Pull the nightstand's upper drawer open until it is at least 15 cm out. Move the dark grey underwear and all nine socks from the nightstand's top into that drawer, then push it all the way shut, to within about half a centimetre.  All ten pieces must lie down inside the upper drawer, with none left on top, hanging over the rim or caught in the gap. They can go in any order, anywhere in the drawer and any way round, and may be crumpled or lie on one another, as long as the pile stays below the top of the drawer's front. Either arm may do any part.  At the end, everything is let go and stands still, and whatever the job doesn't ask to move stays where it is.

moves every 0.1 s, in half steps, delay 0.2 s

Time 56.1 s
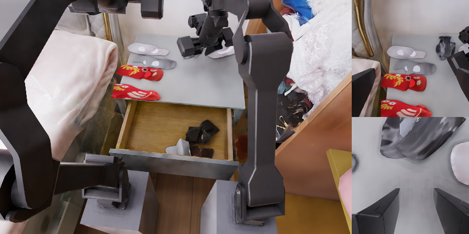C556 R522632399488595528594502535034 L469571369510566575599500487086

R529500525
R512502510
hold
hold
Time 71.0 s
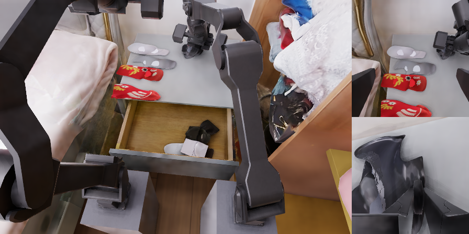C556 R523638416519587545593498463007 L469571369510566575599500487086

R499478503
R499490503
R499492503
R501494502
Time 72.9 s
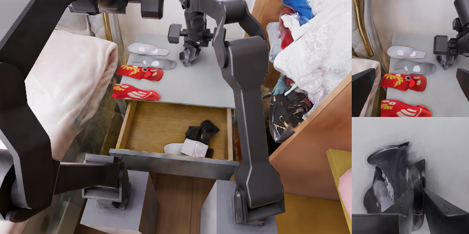C556 R518631408515590540597493478007 L469571369510566575599500487086

R458464357477432490493
R467470348475430491493
R476480343476432493493
R485486347478434493493
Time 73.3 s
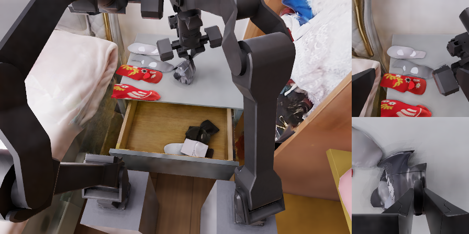C556 R508621380505596528595486529007 L469571369510566575599500487086

R492492357482438496493
R500496371483446498493
R504502392486454499493
R505504420490466498493
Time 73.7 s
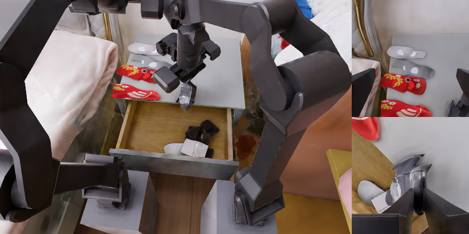C556 R505618350499599515572490569007 L469571369510566575599500487086

R504504452493480499493
R500502479497492499493
R500500496
hold
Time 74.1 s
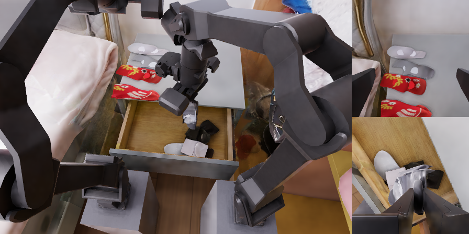C556 R506618336497600508556495583007 L469571369510566575599500487086

hold
hold
hold
hold
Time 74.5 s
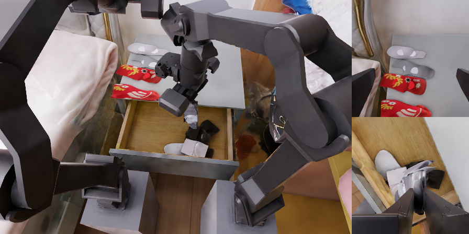C556 R506618336497600508556495583007 L469571369510566575599500487086

hold
hold
hold
hold
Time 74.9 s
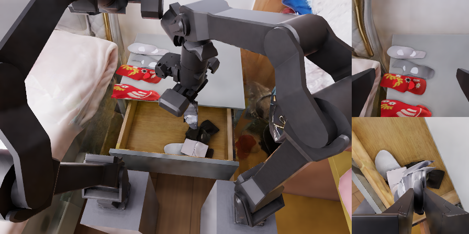C556 R506618336497600508556495583007 L469571369510566575599500487086

hold
hold
R498510501
R496540505497500499493
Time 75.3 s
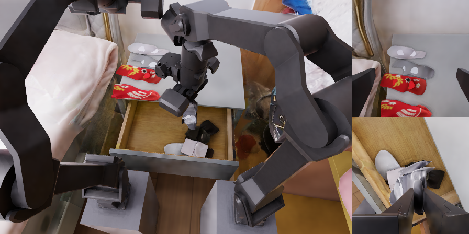C556 R506618336497600508556495583007 L469571369510566575599500487086

R491576505495500498493
R492604502492500498493
R496618493491500496493
R501620484491500496493
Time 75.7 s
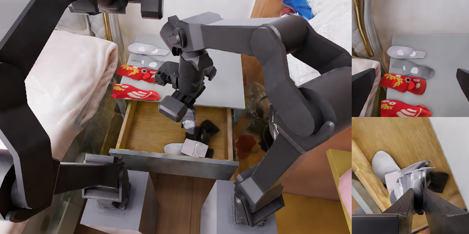C556 R505628337498600506556496583007 L469571369510566575599500487086

R504610478493500495493
R507586474494500497493
R506552481
R503524489
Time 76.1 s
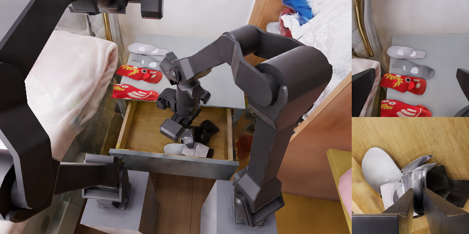C556 R505650334500600502556498583007 L469571369510566575599500487086

R504514486494500497493
R502508490
R501504493
R502504495
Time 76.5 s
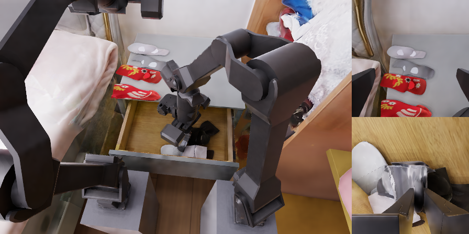C556 R506654333500600502556498583007 L469571369510566575599500487086

R502504495
R502502495
R502502495
R500502496
R502504495
R500502496
R501502497
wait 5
R501502497500500500540
R501502497500500500540
R500502496498500501536
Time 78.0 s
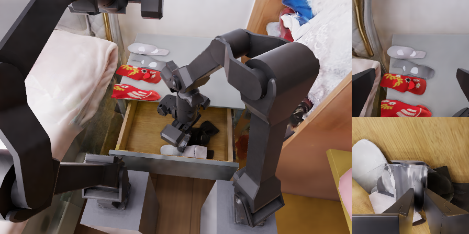C556 R506654333501600501556499583010 L469571369510566575599500487086

R498498501500500500514
R499498503
hold
hold
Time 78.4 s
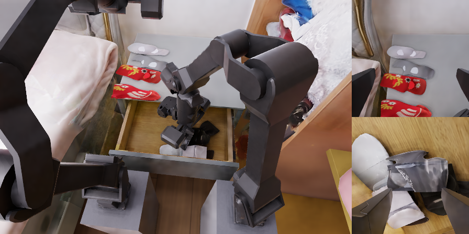C556 R506655331501600499556500583050 L469571369510566575599500487086

hold
hold
R500490500
R500478500
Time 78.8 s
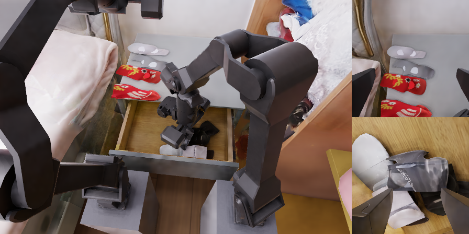C556 R506655331501600499556500583049 L469571369510566575599500487086

R498472501500500500536
R498472501500500500536
R499482503501500502522
R499494503
